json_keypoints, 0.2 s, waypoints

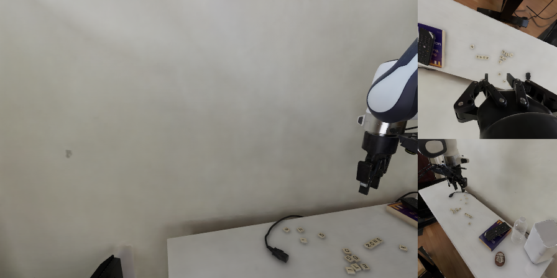R 474 -101 203, 0 0 -100, -19 98 0, 57. Camera 121 527 529, 89 -34 -30, -36 -93 -1
{"arm": {"points": [473.4, -101.4, 323.0, 481.2, -138.6, 202.9, 466.2, -63.3, 203.1]}}

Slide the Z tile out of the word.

{"arm": {"points": [467.9, -103.6, 293.0, 478.6, -127.8, 173.0, 455.9, -79.8, 173.0]}}
